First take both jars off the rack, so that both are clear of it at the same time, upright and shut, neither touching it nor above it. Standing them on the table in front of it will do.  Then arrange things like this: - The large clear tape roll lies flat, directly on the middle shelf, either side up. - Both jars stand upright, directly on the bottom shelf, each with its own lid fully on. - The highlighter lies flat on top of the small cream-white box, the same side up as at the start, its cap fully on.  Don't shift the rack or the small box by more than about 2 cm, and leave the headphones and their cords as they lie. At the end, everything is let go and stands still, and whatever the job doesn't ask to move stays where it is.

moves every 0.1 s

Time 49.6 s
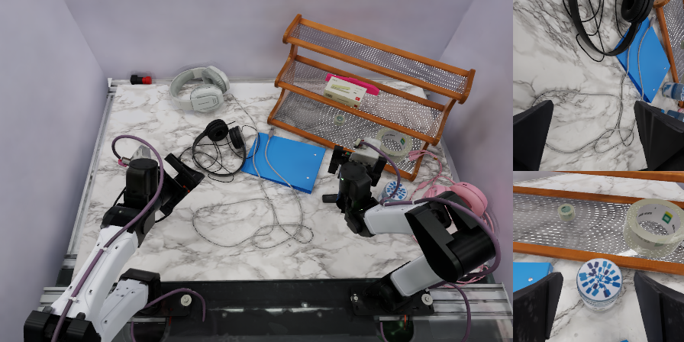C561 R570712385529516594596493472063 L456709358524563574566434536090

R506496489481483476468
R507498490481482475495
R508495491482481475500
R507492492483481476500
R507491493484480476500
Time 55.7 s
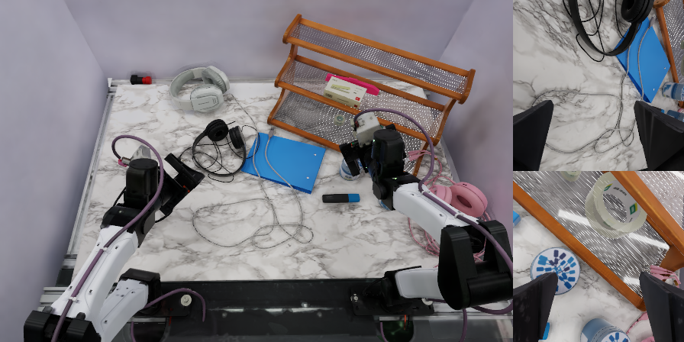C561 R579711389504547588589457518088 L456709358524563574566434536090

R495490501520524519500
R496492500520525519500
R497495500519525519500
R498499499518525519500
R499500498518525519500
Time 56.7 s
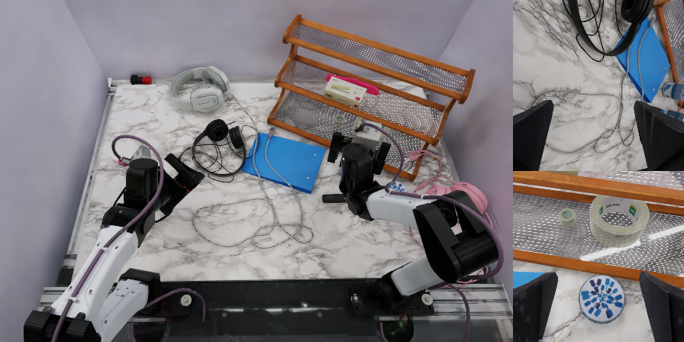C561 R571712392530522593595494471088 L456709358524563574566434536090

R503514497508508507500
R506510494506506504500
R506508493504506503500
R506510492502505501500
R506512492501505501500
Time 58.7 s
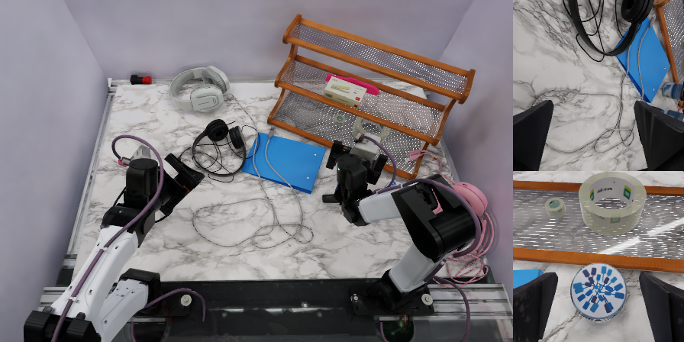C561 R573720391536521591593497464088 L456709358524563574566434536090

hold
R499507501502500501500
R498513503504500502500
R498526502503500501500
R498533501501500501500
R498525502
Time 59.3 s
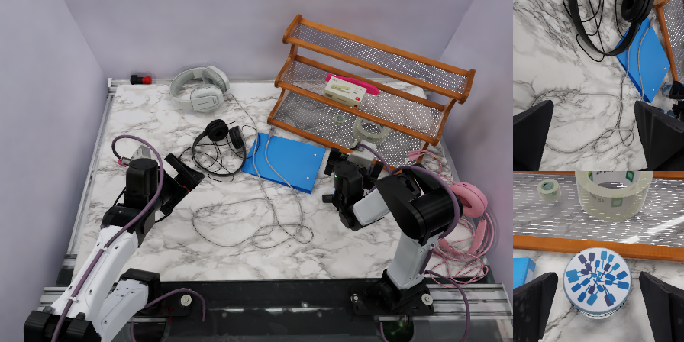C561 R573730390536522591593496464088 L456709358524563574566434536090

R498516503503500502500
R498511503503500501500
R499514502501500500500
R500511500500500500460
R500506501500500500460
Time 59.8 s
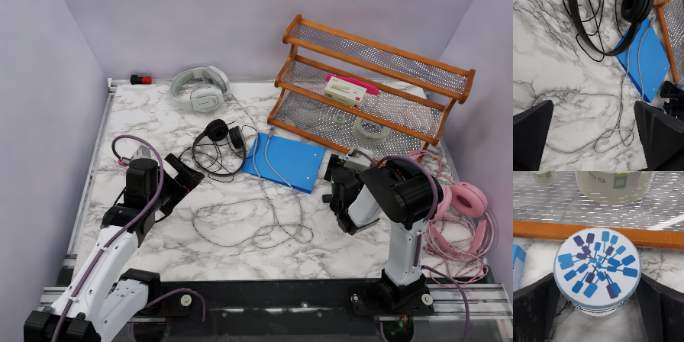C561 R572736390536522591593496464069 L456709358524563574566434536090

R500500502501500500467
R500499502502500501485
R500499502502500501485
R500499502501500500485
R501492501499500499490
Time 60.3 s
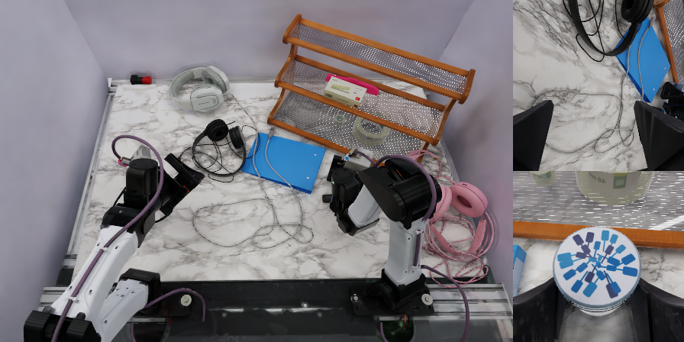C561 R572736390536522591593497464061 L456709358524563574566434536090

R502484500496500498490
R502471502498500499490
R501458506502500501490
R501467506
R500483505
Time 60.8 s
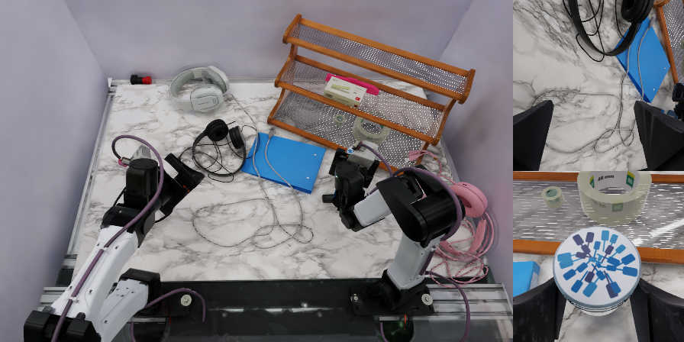C561 R572726390535520591593499464061 L456709358524563574566434536090

R500495504
R500497504
R499495505
R499493506
R498492506
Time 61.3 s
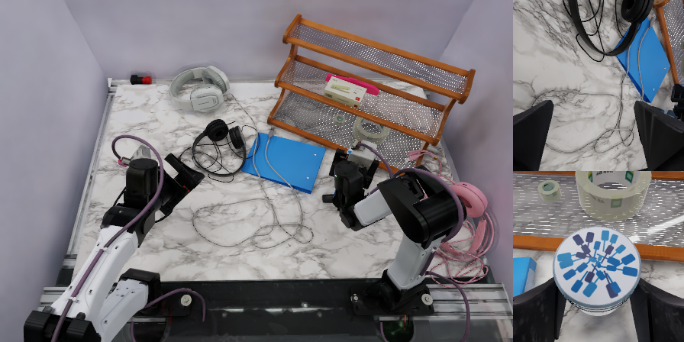C561 R572727390535522591593496465061 L456709358524563574566434536090

R499492506
R500493504
R501497502
hold
hold
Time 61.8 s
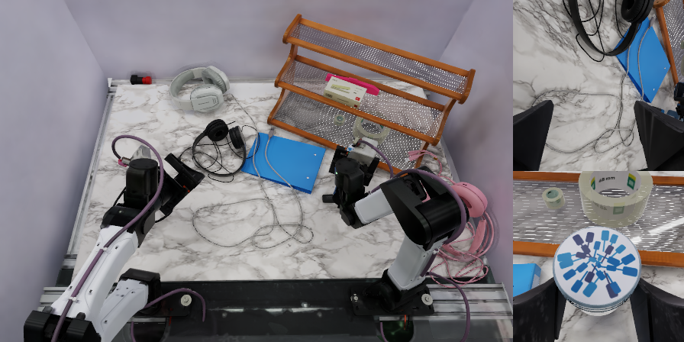C561 R572725391535521591594497465061 L456709358524563574566434536090

hold
R494501505499502499490
R488503510498505499490
R477503519497506498490
R470509521495507497490
R470516517493507497490
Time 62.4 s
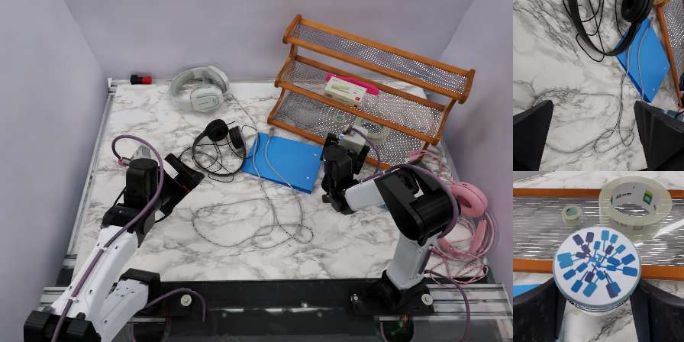C561 R565721400537520591593499462061 L456709358524563574566434536090

R473517517493506497490
R476516519495506497490
R477514521496505497490
R479514526497503498490
R481515529497502498490
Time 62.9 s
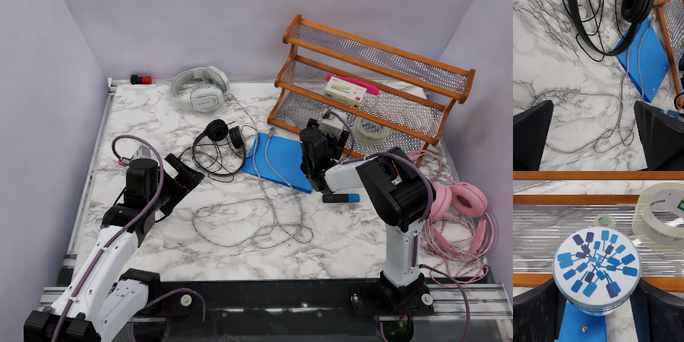C561 R555721410540521589591498459061 L456709358524563574566434536090

R486515526497502498490
R494518526497502498490
R502520522497502498490
R505520522497502498490
R507520518497502498490
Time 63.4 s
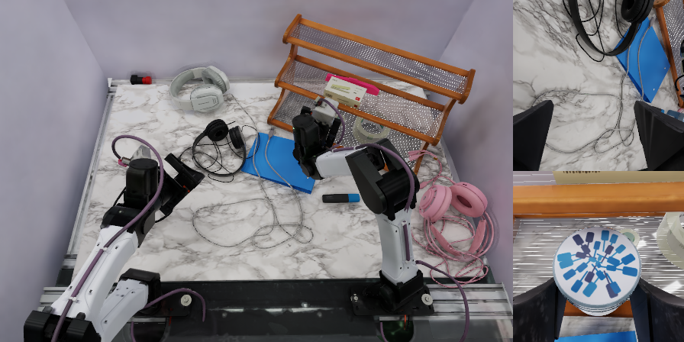C561 R551722423542520589591500458061 L456709358524563574566434536090

R505520514497501498490
R503521510497500498490
R502522508497500498490
R502520506497500498490
R502519504498500498490
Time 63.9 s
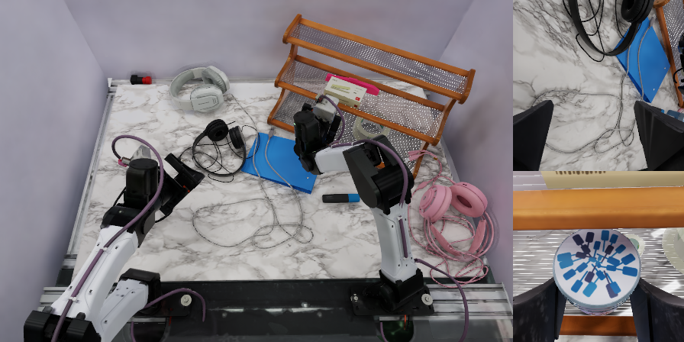C561 R553725427542520588590499457061 L456709358524563574566434536090

R502518503
R502519503
R503519504498500499490
R502515504
R501511503
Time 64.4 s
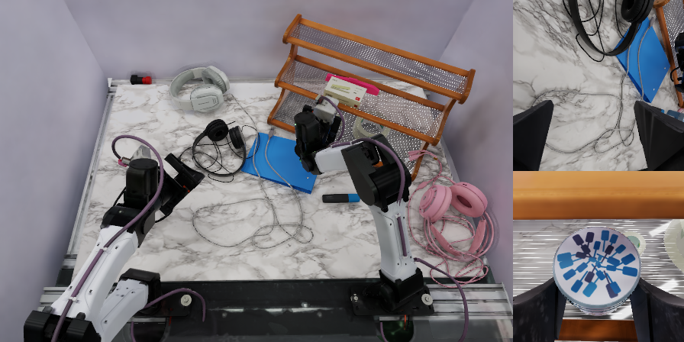C561 R554728428542521588590498457061 L456709358524563574566434536090

R500510502
R500512500
R500512500
R500512500
R500510500
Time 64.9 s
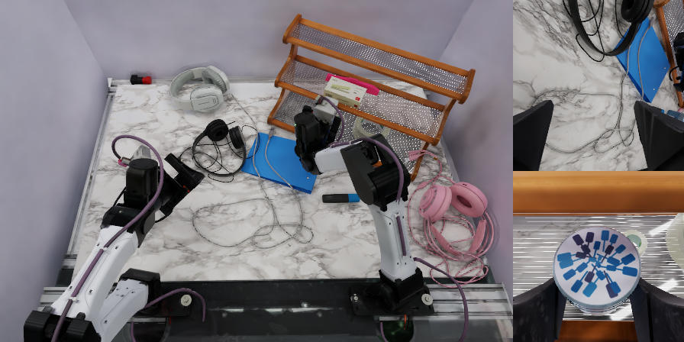C561 R554730428542522588590497457061 L456709358524563574566434536090

R500506500
hold
hold
hold
hold
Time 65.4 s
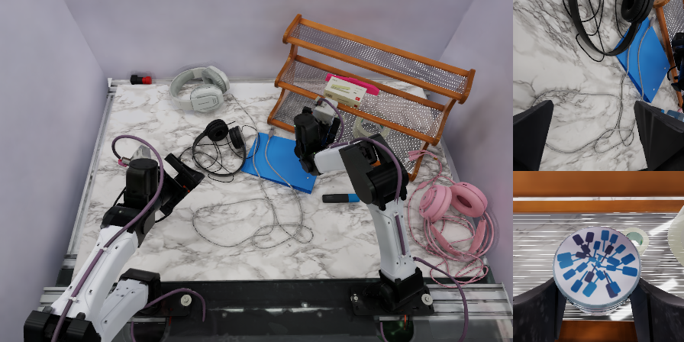C561 R554731428542522588590497457061 L456709358524563574566434536090

R500500500500500500520
R500500500500500500520
R500500500500500500517
hold
R501502499
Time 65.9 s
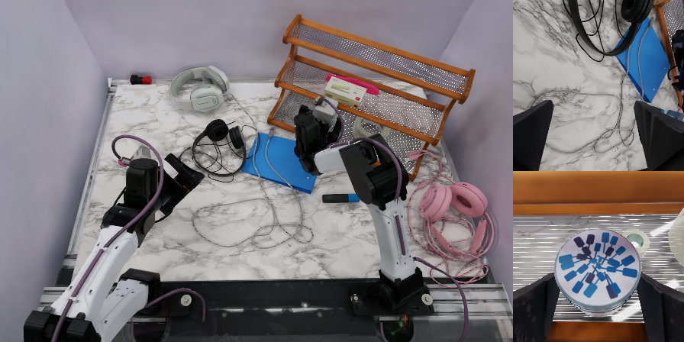C561 R554731429542521588590498457079 L456709358524563574566434536090

R501502499
R501502499
R497499487499501499500
R493496475498502499500
R487492462498501498500
R483486452498500497500
R482478456500499497500
R489473463500496493480
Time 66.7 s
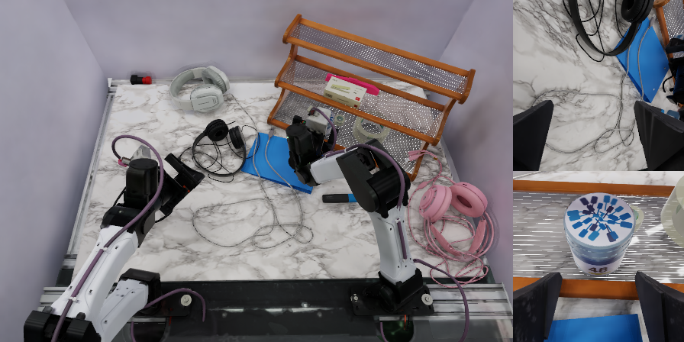C561 R548729418541522589591493460077 L456709358524563574566434536090

R499476467498493487480
R511482469495491481486
R514483473494489478500
R513482477494487477500
R512481479494486476500
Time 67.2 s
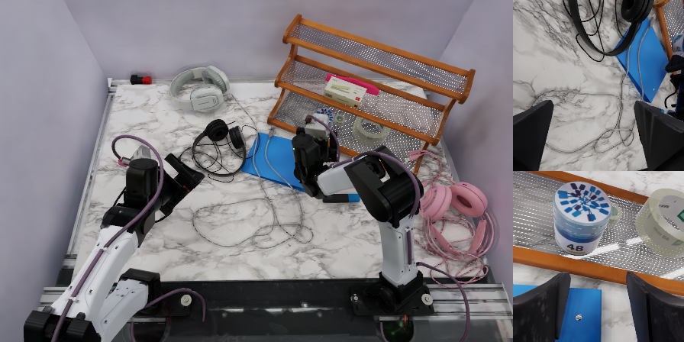C561 R552726408536521591591470471060 L456709358524563574566434536090

R514482480494485476500
R515483481494485476500
R515483481494484476500
R516483482494485476500
R516484483494485476500
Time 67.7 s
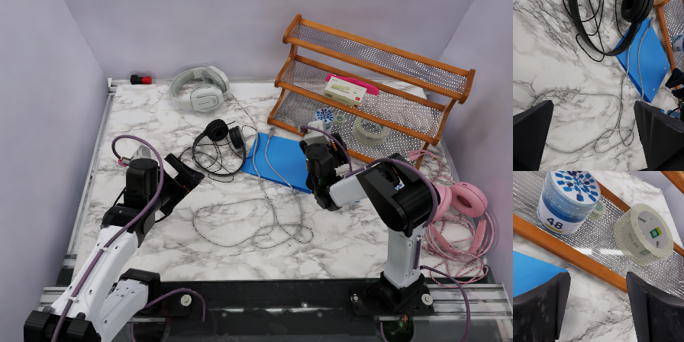C561 R558723401527521594581442490060 L456709358524563574566434536090

R515485484494484476500
R515487486494484476500
R516488488493484476500
R515488491493484476492
R515489493493483477492
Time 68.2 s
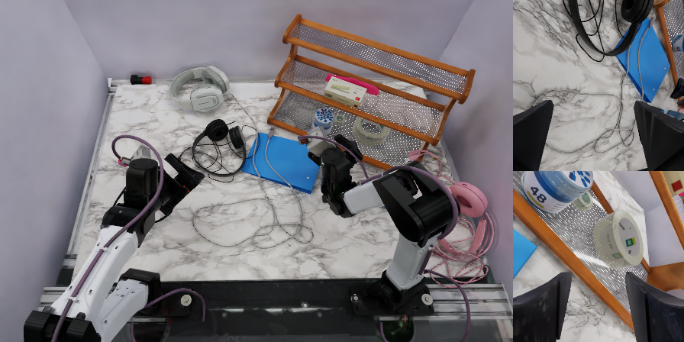C561 R565719398518524596562422508056 L456709358524563574566434536090

R515492495492483476494
R515497496491483475500
R515500498490483474500
R514501500489483474500
R515502501489483475500
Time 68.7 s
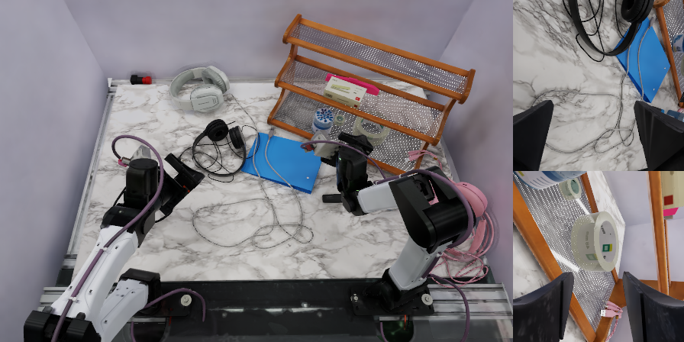C561 R572717399511527596538410521053 L456709358524563574566434536090

R514502502489482476500
R513509506488484483500
R512515510487487489500
R508519514488490496500
R504519516489493500500
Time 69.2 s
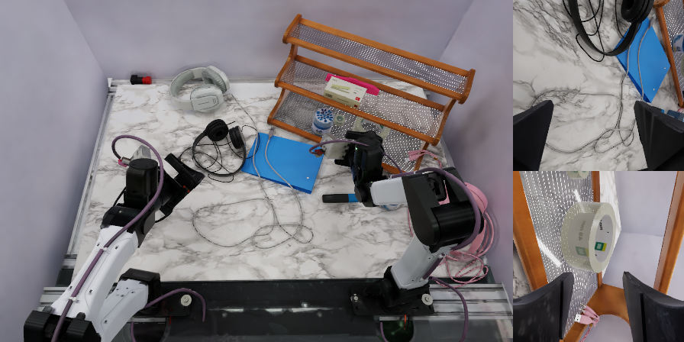C561 R581720404505539592517409537053 L456709358524563574566434536090

R500524513490494502500
R499524508490495502500
R498518505492496502500
R499512505494497502500
R499508505496498502500
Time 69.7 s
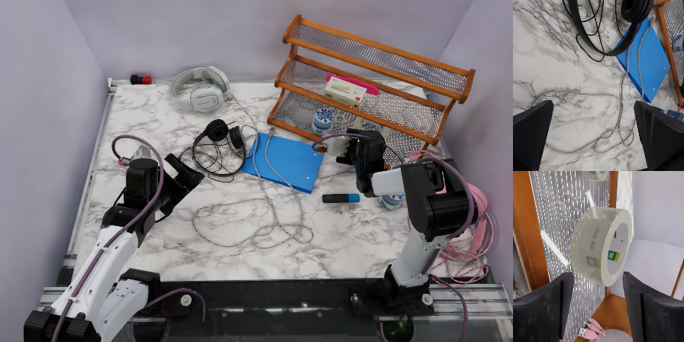C561 R582725407503546589517412545053 L456709358524563574566434536090

R500508506497499502500
R501509505497499502500
R502509506497499502500
R502507505497499502500
R500506503498499502500
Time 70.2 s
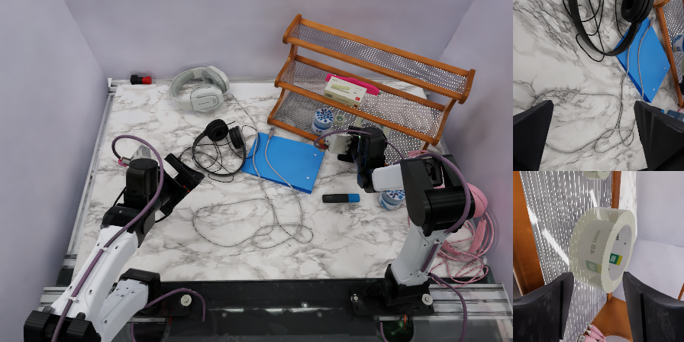C561 R584727410503548588517413547053 L456709358524563574566434536090

R497504501498499502500
R496504499498499502500
R496504499
R496503500
R496503500
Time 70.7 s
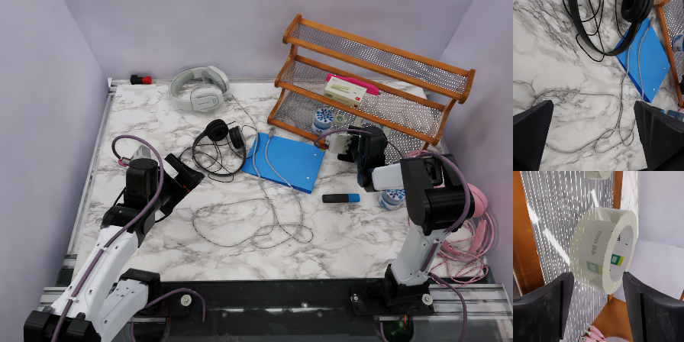C561 R584728410503549587517414548053 L456709358524563574566434536090

R497502500
R498502499
R499502499
hold
hold
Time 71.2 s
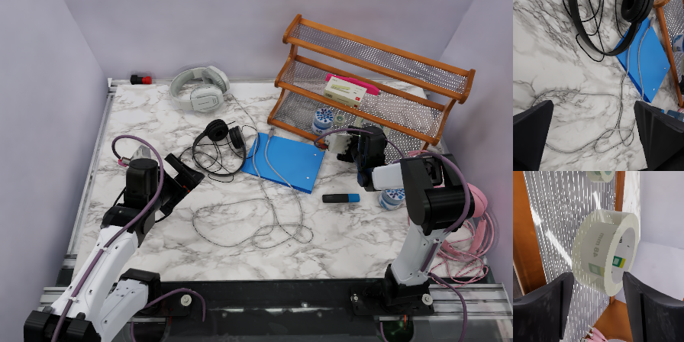C561 R583728410502549587518414548053 L456709358524563574566434536090

hold
R500506499495499501500
R501512497490499503500
R500512498490499503500
R503513499487500505500
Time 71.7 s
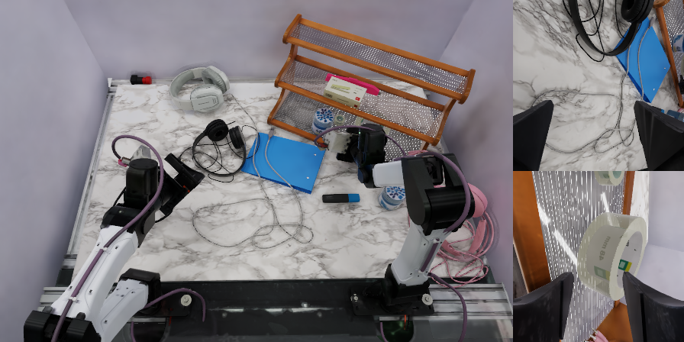C561 R583730410500554584520417553053 L456709358524563574566434536090

R504515498484500506500
R504513498486500505500
R505508502490500504491
R505504504493501503491
R504502504496501502494
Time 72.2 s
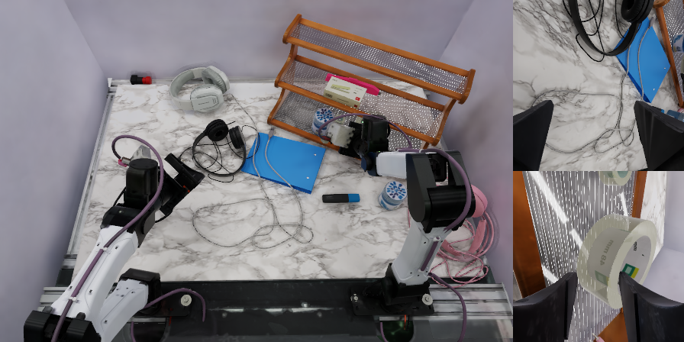C561 R584731413497563578525425561044 L456709358524563574566434536090

R504502502497501501500
R503503498
R503502499
R503501500
R503500500
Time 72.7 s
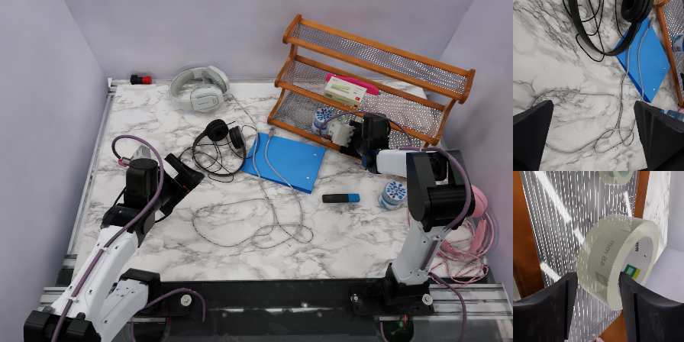C561 R584732412497564577525426563044 L456709358524563574566434536090

R503500500
hold
hold
hold
hold
R500500501500499500460
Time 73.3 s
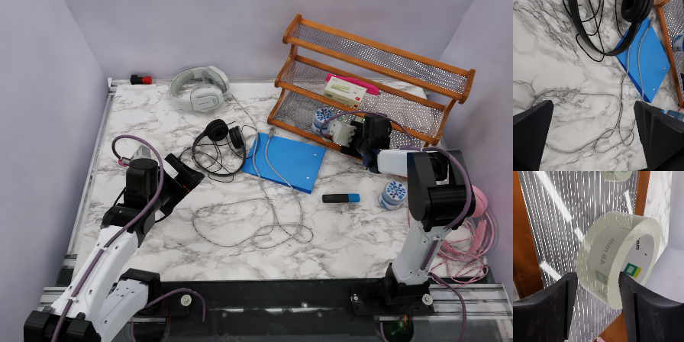C561 R585732413497564576526427563042 L456709358524563574566434536090

R499500501500499500460
R499501499500499500462
R500506495498500500470
R500508494497500500473
R500508494497500500473
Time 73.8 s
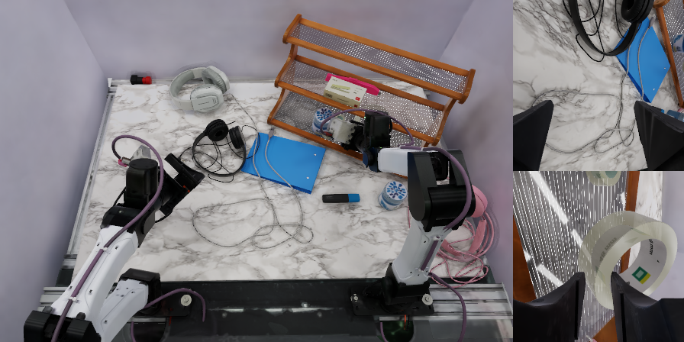C561 R585730414496563578525425561027 L456709358524563574566434536090

R500508494497500500474
R498510485492500502490
R496512476486500504490
R493510469482500505490
R491507466480500506490
R490507467480500506477
R490505471482500506480
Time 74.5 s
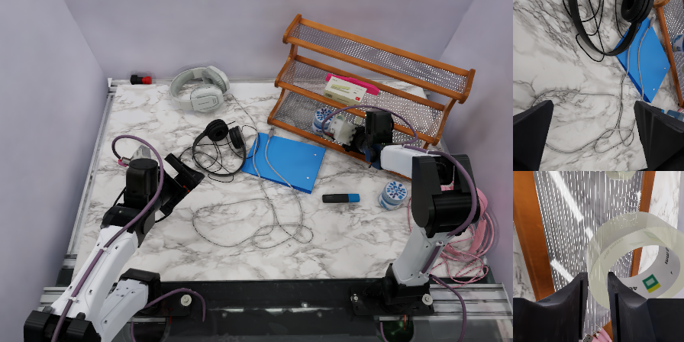C561 R584730409494570571529433569020 L456709358524563574566434536090

R491498478487500505480
R492490484490500505481
R493490488493499504490
R494491492495499503490
R495492495497499502490
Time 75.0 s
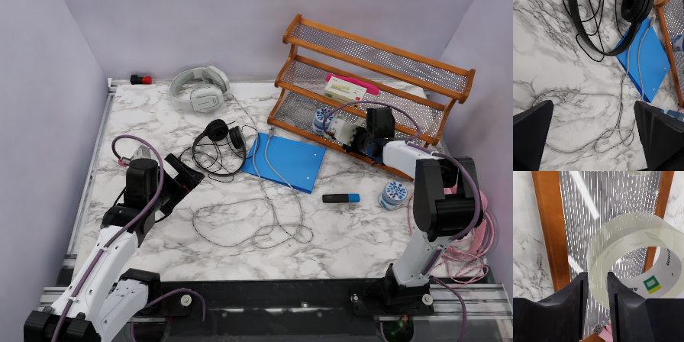C561 R582730405492577564531441575020 L456709358524563574566434536090

R495492497
R495492497
R495492497
R496492498
R497492500
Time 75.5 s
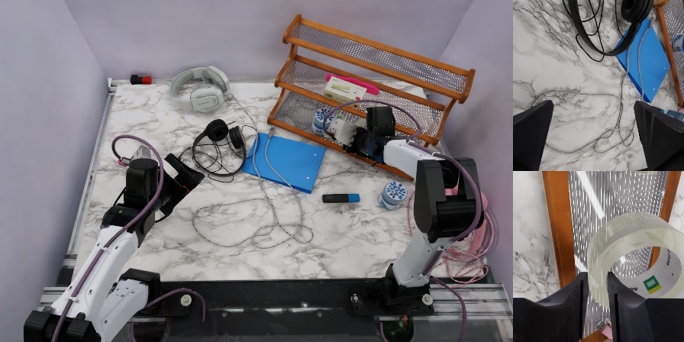C561 R582730403490579561532445577020 L456709358524563574566434536090

R498492503
R498492505503500499490
R499492506504500499490
R499492507504500499490
R499493507504500499490
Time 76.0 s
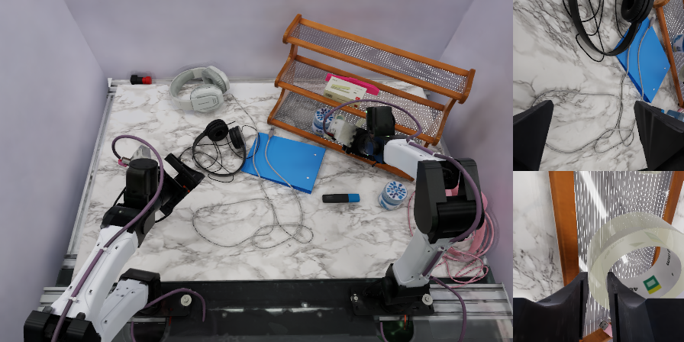C561 R581730402490580560532446578020 L456709358524563574566434536090

R500493507504500499490
R500493507504500499490
R501493507504500499490
R502493507504501499490
R502493507504501499490
R498497492499501501490
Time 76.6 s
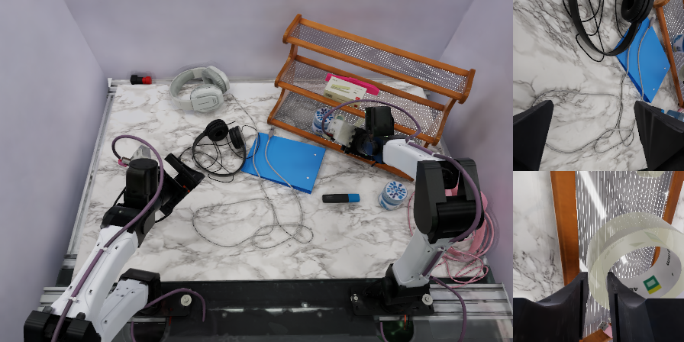C561 R581729402490579560532445578020 L456709358524563574566434536090

R494500477493501504490
R494502475492501504490
R490504462488501504490
R487508452485501505490
R487512452484500505490
